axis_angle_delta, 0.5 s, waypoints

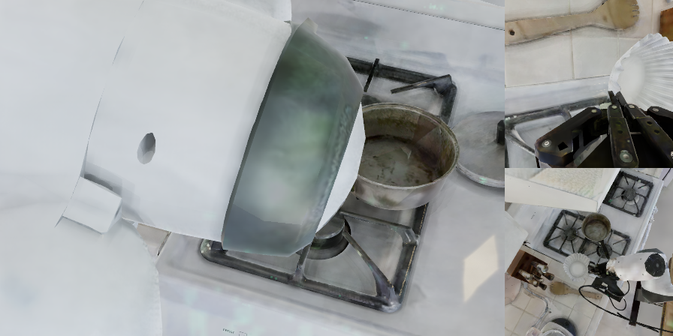R 606 7 129, 52 9 -85, 85 -18 50, 3. Camera -155 -166 852, 68 10 -73, 15 -99 1

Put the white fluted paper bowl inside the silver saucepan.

position: -1.3 -1.1 1.3; rotation: -0.89 0.29 0.34 3.3; gripper: 0.0
